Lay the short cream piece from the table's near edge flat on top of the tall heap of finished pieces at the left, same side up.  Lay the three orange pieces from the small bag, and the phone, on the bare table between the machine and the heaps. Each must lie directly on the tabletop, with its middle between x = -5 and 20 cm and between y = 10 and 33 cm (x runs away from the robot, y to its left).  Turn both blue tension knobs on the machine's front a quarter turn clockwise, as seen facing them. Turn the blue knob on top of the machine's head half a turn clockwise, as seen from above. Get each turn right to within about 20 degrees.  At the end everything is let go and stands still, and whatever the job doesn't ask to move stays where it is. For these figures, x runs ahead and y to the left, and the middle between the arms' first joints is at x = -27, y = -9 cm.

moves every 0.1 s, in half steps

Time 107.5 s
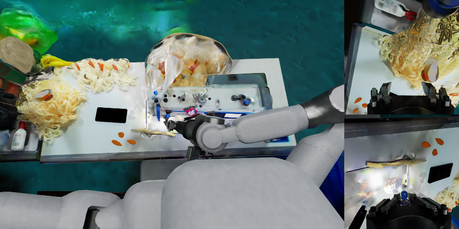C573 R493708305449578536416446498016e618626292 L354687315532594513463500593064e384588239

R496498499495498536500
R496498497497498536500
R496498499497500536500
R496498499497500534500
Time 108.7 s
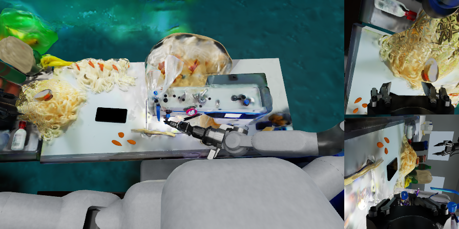C573 R492706305409521536478403500016e635639271 L354687315532594513463500593064e384588239

R498498498501504535500
R498498498499504534500
R498498500499506534500e464538543
R498498500498506532500e454530556
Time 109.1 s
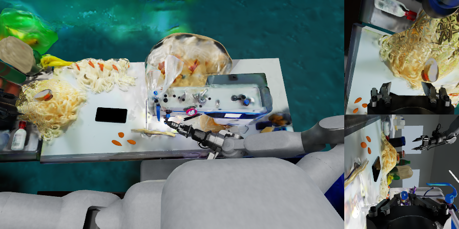C573 R492706305408498540503400501016e629648277 L354687315532594513463500593064e384588239

R498498498500504528500
R500498498501504524500
R500498498499504520500e446518553
R498500498500504514500e453510546
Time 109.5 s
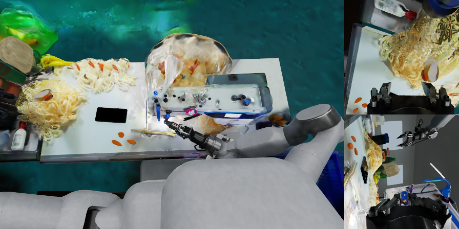C573 R492705305411483543519402501016e620652287 L354687315532594513463500593064e384588239

R498500498501502510500
hold
Re491500509
Re491496509
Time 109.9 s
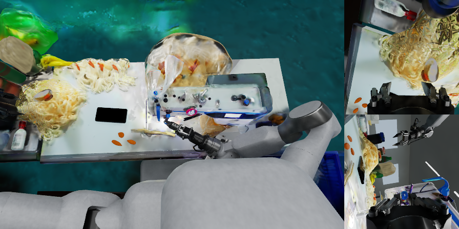C573 R492705305412480544523403501016e617653290 L354687315532594513463500593064e384588239

hold
hold
hold
R500500498500500500514
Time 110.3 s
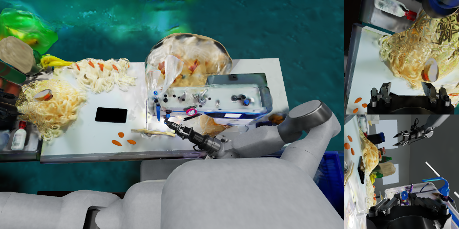C573 R492705305412480544523403501017e616653290 L354687315532594513463500593064e384588239

R500500498500500500512
R502502500500500500508
R502504500
R502504500
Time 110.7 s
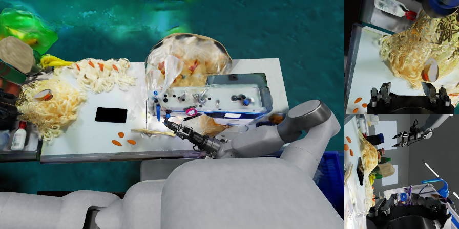C573 R491704305412479543523403500027e616653291 L354687315532594513463500593064e384588239

R502504502
hold
R505500480499498494500
R505496460500496488500
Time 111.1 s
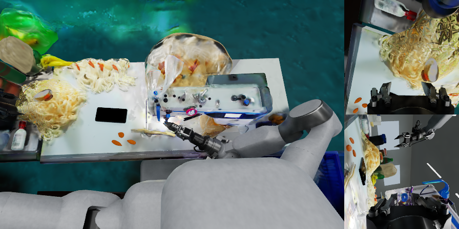C573 R492705303411482543520402501027e616650291 L354687315532594513463500593064e384588239

R503490466499490478500e504428515
R498486482500486468500e501394520
R497480490503484464500
R500480488501484466500
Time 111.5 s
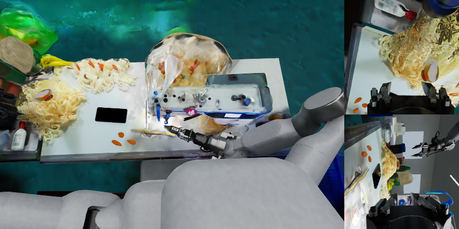C573 R492704299406504534496400501027e618631293 L354687315532594513463500593064e384588239

R500478488501484466500
R498478488501486466500
R497474490501488464500e500390470
R499474492499490464500e497390461
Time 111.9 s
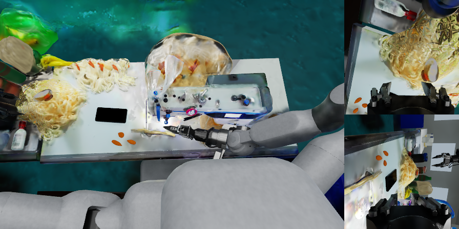C573 R493701298408530525469405500027e617607289 L354687315532594513463500593064e384588239

R501466496501492466500
R501466494501494464500
R501466496501494462500
R497464495501494462500
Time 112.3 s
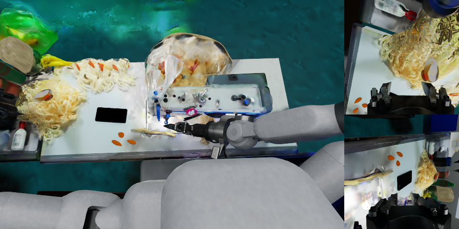C573 R494696298420555522443418501027e612584280 L354687315532594513463500593064e384588239

R498464500501494464500
R498464498501494464500e463422446
R499468504505496462500e456430452
R497468504505496462500
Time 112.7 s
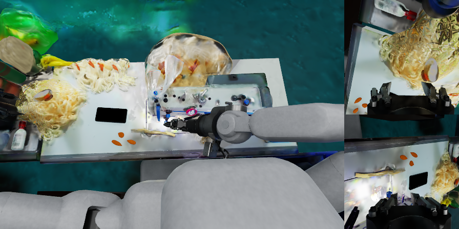C573 R495691298438576520423437500027e602568270 L354687315532594513463500593064e384588239

R499472506507496463500
R498470514509498463500
R500474512509500463500
R498472514511500463500
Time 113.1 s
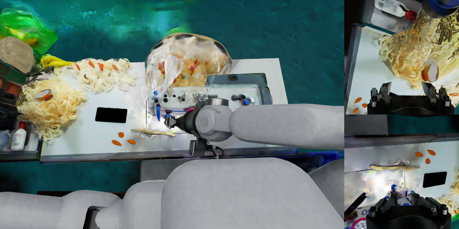C573 R497686299462589524408461498027e587556262 L354687315532594513463500593064e384588239

R498474512509500463500e433472485
R498472514509500463500e439484500
R494474511509500465500
R494474511509500463500
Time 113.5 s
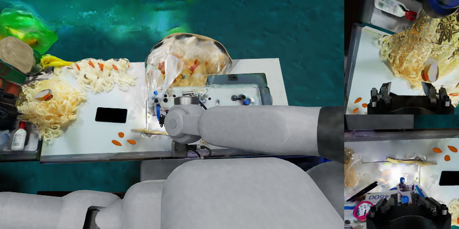C573 R498682301489595529401489497027e573551260 L354687315532594513463500593064e384588239

R495482509505500478500e462500513
R489490507e503510523
R496502497
hold
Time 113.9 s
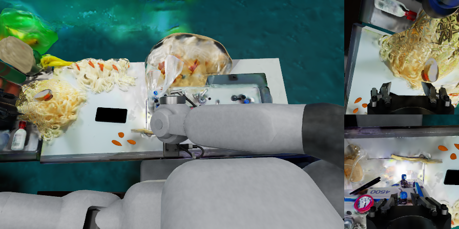C573 R497680302494595531400495497027e569551262 L354687315532594513463500593064e384588239

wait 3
R499508506
R499514510
R501514510e516522545
R501512510e525528552
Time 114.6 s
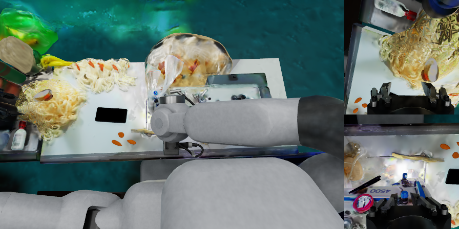C573 R498683304494595531400495497027e570553266 L354687315532594513463500593064e384588239

R495512505
R497512506
R499510508e513522534
R499506504500500500495e514520530
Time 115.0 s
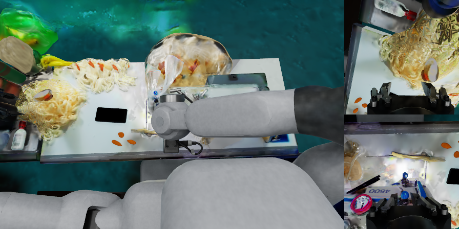C573 R497685305494595531400495497026e572557272 L354687315532594513463500593064e384588239

R496502499498500502495
R498498502500500500495
R500500502500500500495
R500500500500500500495
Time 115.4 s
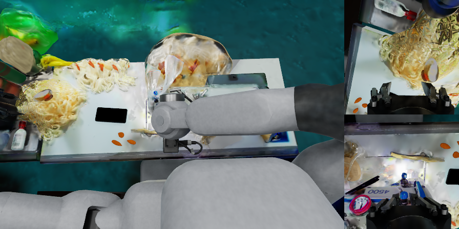C573 R497685305494595531400495497020e572558274 L354687315532594513463500593064e384588239

R500500500500500500495
R500500500500500500495
R500500500500500500495
R500500500500500500495
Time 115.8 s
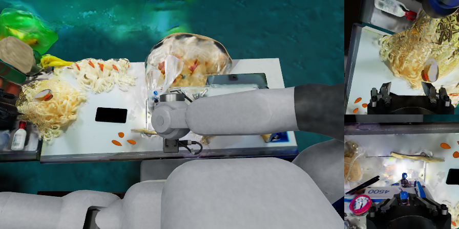C573 R497685305494595531400495497016e572558274 L354687315532594513463500593064e384588239

R500500500500500500495
R500500500500500500495
R498500500501500504508
R498500500501500510500
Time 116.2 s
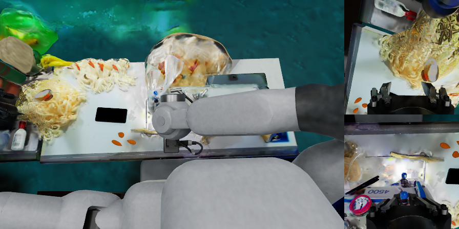C573 R497685305492595531400493497016e574559274 L354687315532594513463500593064e384588239

R498500498500500516500e554524518
R498500498500500518500e566530521
R498500498499500524500
R498500498498500528500
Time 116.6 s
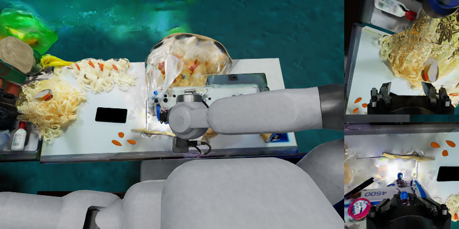C573 R497685305478593530402478497016e587564276 L354687315532594513463500593064e384588239

R498500498498500532500
R498500498499500534500
R498500498499500534500
R498500498499500534500
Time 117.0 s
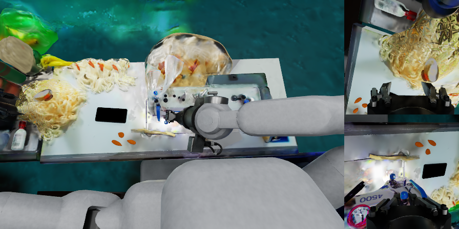C573 R496685305457585530410456497016e605573274 L354687315532594513463500593064e384588239

R496500497497502536500
R496500497497502536500
R498498498499500536500
R498498498499500536500e578582476
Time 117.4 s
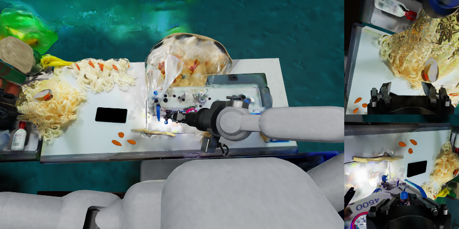C573 R496684305436572529425434497016e621587270 L354687315532594513463500593064e384588239

R498498498497502536500
R498498498497502536500
R498498498497500536500
R498498498497500536500
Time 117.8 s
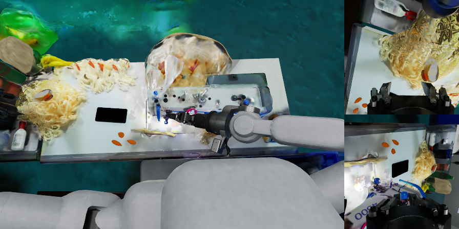C573 R495684305420553528444417498016e633602265 L354687315532594513463500593064e384588239

R498498500497502536500
R498498500497502536500
R500498498499500534500
R500498498499500534500
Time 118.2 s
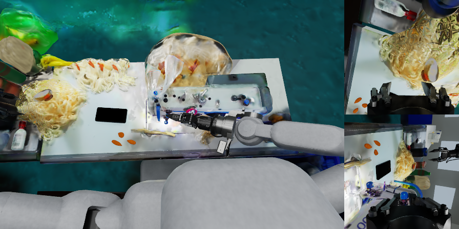C573 R495684305409532528467406498016e638613263 L354687315532594513463500593064e384588239

R500498500497500536500
R500498500497500536500
R500498500498500532500
R500498500498500528500
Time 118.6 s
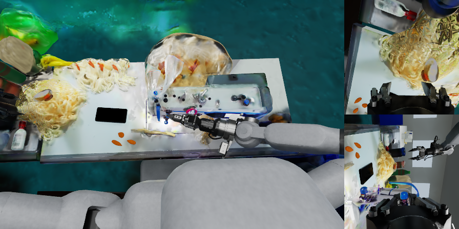C573 R495683305404509528490400500016e637620268 L354687315532594513463500593064e384588239

R500498500501500524500
R500498500501502520500
R500500500500500514500
R500500500500500512500
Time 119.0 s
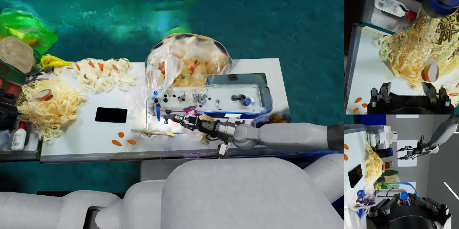C573 R495683305404496528504400500016e634625273 L354687315532594513463500593064e384588239

R500500500499500506500
hold
hold
hold
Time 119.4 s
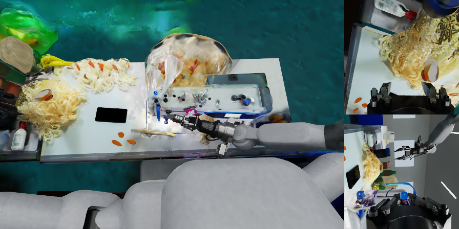C573 R495683305404495528506400500016e634626274 L354687315532594513463500593064e384588239

hold
R498500500500500500514
R498500500500500500514
R500498500500500500511
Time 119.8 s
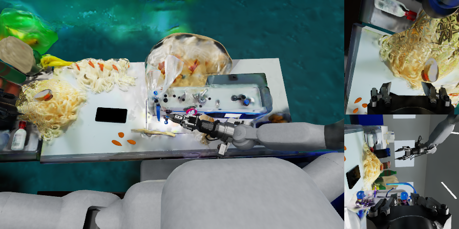C573 R495683305404495528505400501028e634626273 L354687315532594513463500593064e384588239

hold
hold
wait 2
R509498477
R516498454
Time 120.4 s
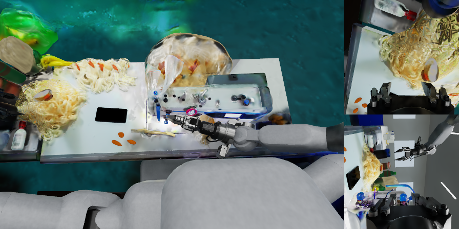C573 R496682302404495528505400500030e636626270 L354687315532594513463500593064e384588239

R534498446500500500508
R545494454500500500508
R543494466500502500505
R534494474500502500509
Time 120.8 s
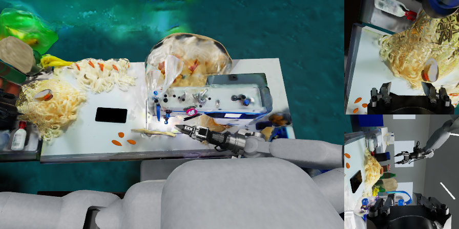C573 R503682294404495528505400500037e642626257 L354687315532594513463500593064e384588239

R527496480498500500508
R522496485500500500506
R518496488
R514498490
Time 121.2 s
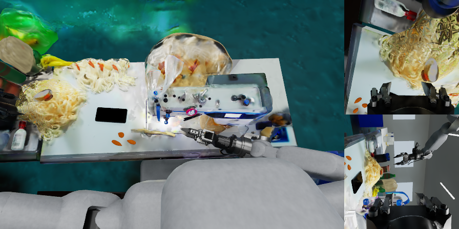C573 R508681290404495528506400500044e646627243 L354687315532594513463500593064e384588239

R513498492
R511500491
R511500491
R511498491
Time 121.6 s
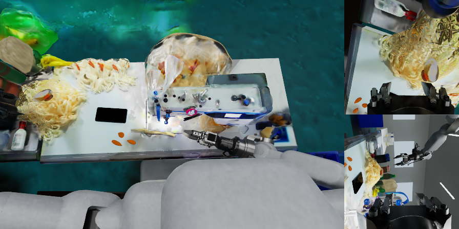C573 R511680288404495528506400500044e647629235 L354687315532594513463500593064e384588239

R509498495
hold
hold
hold
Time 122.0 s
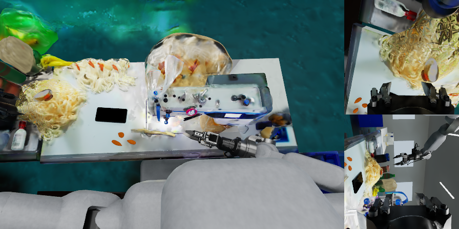C573 R511680288404495528506400500044e647631231 L354687315532594513463500593064e384588239

hold
hold
hold
hold
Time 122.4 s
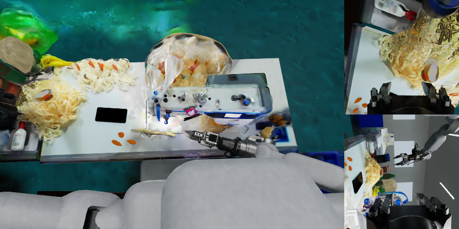C573 R511680288404495528505400500044e647631231 L354687315532594513463500593064e384588239

hold
hold
hold
hold
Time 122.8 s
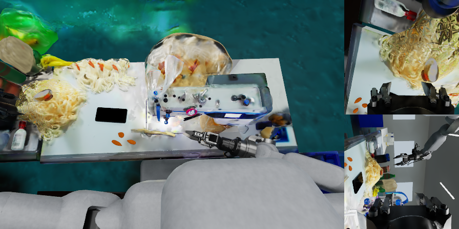C573 R511680288404495528505400500044e647631231 L354687315532594513463500593064e384588239

hold
hold
hold
hold
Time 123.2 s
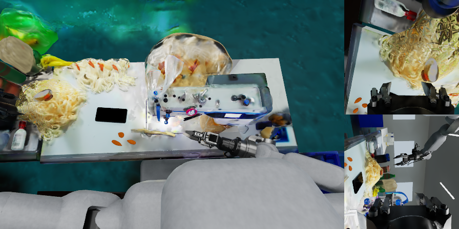C573 R511680288404495528505400500044e647631231 L354687315532594513463500593064e384588239

done
